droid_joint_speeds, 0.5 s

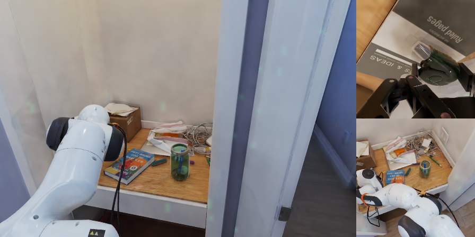R joints 36 68 23 -65 -5 156 -34, 511 700 42, 8 52 -85, -98 18 1, 57. Camera -78 -345 761, 74 52 -43, 58 -82 0

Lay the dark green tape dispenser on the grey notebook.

[0.00, 0.02, 0.01, 0.03, 0.00, -0.03, 0.00, 0.81]
